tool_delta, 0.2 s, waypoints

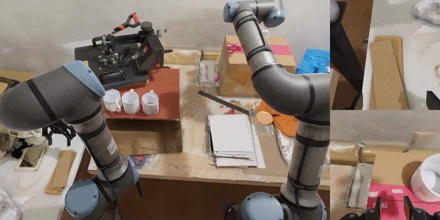R 399 583 1006, 0 90 44, 100 0 2, 34. L -507 893 503, -5 76 -65, -100 0 6, 87. Camera 968, 0 78 63, 100 0 0

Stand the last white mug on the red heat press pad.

R530556517496499509501
